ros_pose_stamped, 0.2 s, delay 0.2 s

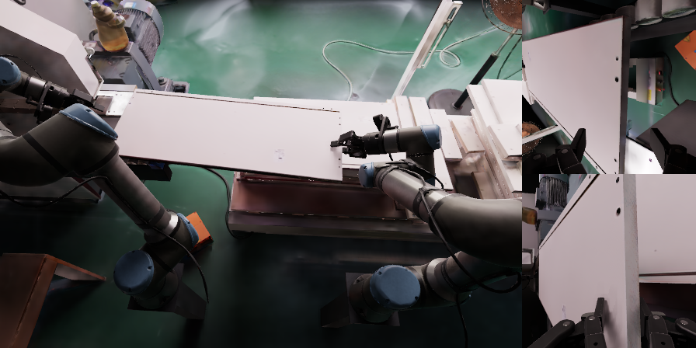R 467 -241 369, 27 77 -57, -5 -58 -81, 39. L 533 625 423, 8 -74 -67, 5 67 -74, 75. Camera -172 -10 1219, 52 3 -86, 6 -100 -1
right_pose: {position: {x: 0.4671, y: -0.2411, z: 0.3687}, orientation: {x: -0.883, y: 0.085, z: -0.109, w: 0.449}}
right_gripper: {position: 0.0386}
left_pose: {position: {x: 0.5331, y: 0.6247, z: 0.4230}, orientation: {x: 0.006, y: 0.913, z: -0.404, w: 0.047}}
left_gripper: {position: 0.0752}

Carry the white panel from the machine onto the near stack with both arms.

right_pose: {position: {x: 0.4672, y: -0.2411, z: 0.3688}, orientation: {x: -0.883, y: 0.084, z: -0.109, w: 0.449}}
right_gripper: {position: 0.0048}
left_pose: {position: {x: 0.5379, y: 0.5835, z: 0.3897}, orientation: {x: 0.011, y: 0.915, z: -0.400, w: 0.045}}
left_gripper: {position: 0.0747}
